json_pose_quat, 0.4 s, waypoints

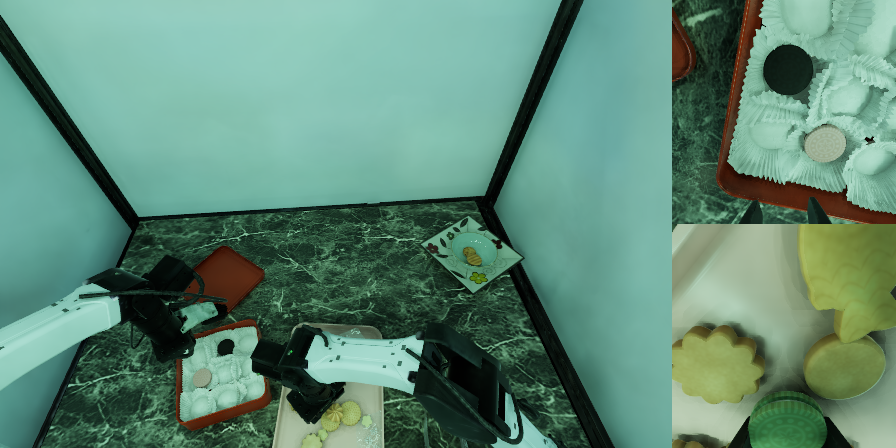R 157 -20 23, -3 -7 -100, 65 -76 3, 38. L 264 266 97, 2 -3 -100, -85 -52 0, 30. Camera -50 -66 813, 67 -1 -74, -5 -100 -3
{"right": {"position": [0.157, -0.020, 0.023], "rotation": [0.028, 0.936, 0.349, -0.026], "gripper": 0.038}, "left": {"position": [0.264, 0.266, 0.097], "rotation": [0.009, 0.873, -0.488, 0.017], "gripper": 0.030}}

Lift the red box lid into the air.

{"right": {"position": [0.161, -0.010, 0.043], "rotation": [0.007, 0.937, 0.349, -0.007], "gripper": 0.000}, "left": {"position": [0.269, 0.264, 0.098], "rotation": [0.007, 0.873, -0.488, 0.026]}}
